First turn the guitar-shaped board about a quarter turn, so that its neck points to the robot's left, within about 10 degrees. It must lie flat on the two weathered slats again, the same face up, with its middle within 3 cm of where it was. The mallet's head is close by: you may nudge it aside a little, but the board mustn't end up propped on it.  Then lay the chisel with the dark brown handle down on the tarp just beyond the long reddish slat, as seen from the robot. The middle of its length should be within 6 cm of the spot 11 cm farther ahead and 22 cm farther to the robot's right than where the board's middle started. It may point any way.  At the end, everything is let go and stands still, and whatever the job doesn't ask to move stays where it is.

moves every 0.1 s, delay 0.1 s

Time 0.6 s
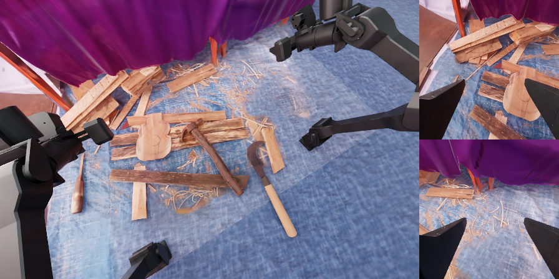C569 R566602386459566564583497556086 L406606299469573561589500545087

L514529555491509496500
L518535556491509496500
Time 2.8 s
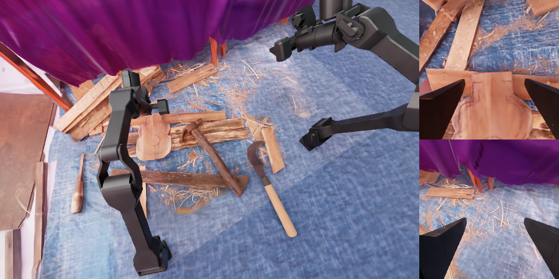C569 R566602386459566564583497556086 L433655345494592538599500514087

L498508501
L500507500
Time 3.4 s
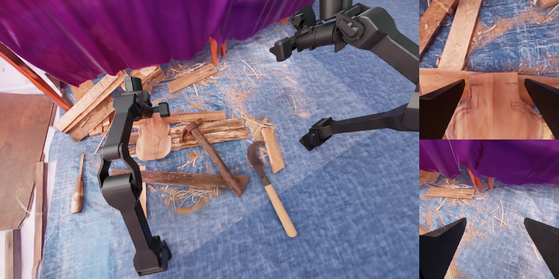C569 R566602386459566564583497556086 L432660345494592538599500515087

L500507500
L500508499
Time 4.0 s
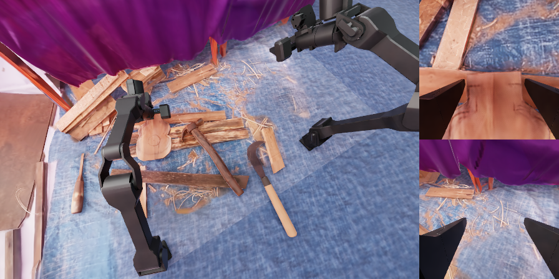C569 R566602386459566564583497556086 L432663345494592538599500515087

L500502500499500500460
L499500499499500500460
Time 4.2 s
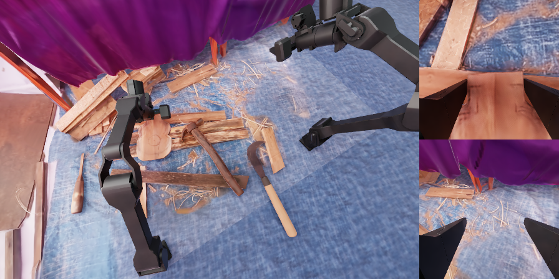C569 R566602386459566564583497556086 L432664345494592538599500515075

L501500500500500500460
L501501500500500500460
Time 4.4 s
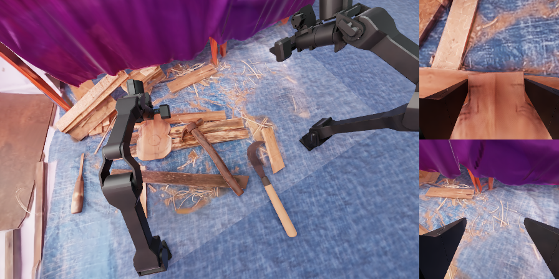C569 R566602386459566564583497556086 L432664345494593537599500515074

L500500500500500500460
L500496500
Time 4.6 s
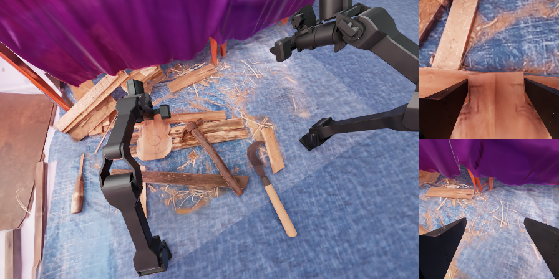C569 R566602386459566564583497556086 L432664345494592538599500515074

L500492499
L500488500
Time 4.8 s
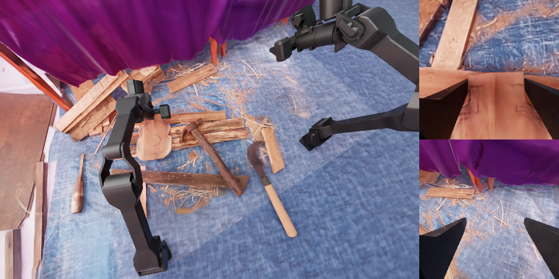C569 R566602386459566564583497556086 L432663345494593537599500515074

L500484501
L500490501
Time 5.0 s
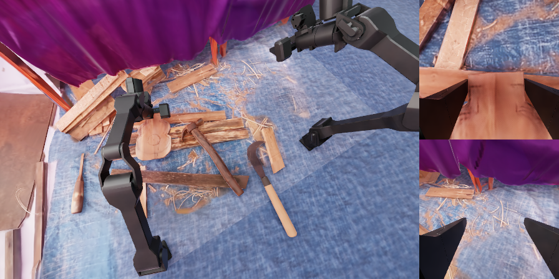C569 R566602386459566564583497556086 L432661345494593537599500515074

L500496500
hold
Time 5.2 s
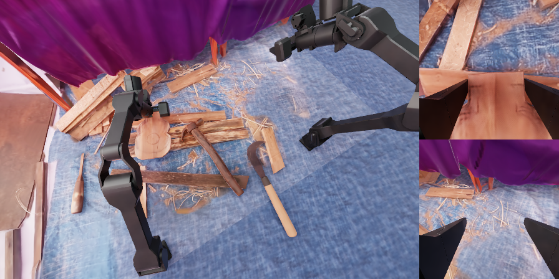C569 R566602386459566564583497556086 L432659345494593537599500515074

hold
L497499500500496500490
L493499499500492500490
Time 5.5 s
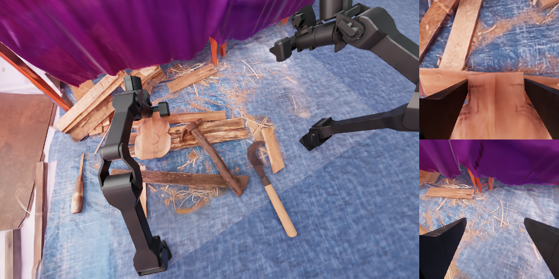C569 R566602386459566564583497556086 L432659345494593537599500515074

L488499498501487500490
L485500497501484500490
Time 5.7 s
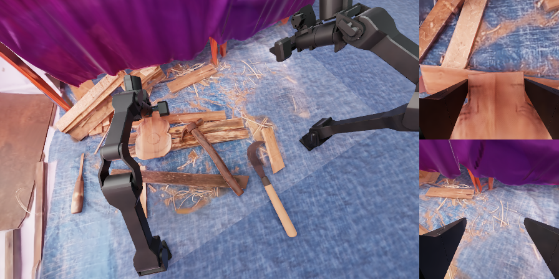C569 R566602386459566564583497556086 L431659345492593537598500521074

L489500497500488500490
L490500496500488500490
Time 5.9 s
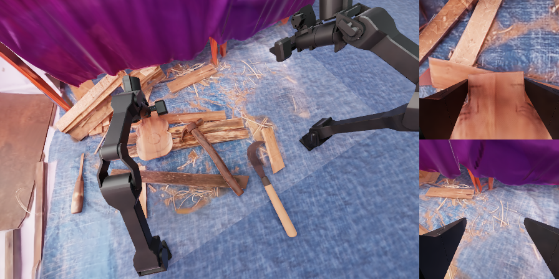C569 R566602386459566564583497556086 L428659344487592536595500532074

L487499495500485500490
L489499495500487500490
